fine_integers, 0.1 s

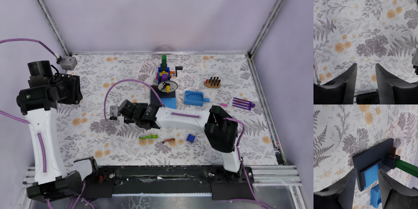R 275 97 127, 64 31 -70, 75 -8 65, 36. L 239 326 310, 69 -12 -71, -17 -99 1, 30. Camera -192 20 958, 51 0 -86, -1 -100 0
27510,9677,12700,18497,19276,10454,3639,23851,32648,31043,28349,-2387,11577,3036

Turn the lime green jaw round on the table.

24821,7754,9702,19659,20907,7081,3640,23849,32653,31043,28354,-2388,11579,3012
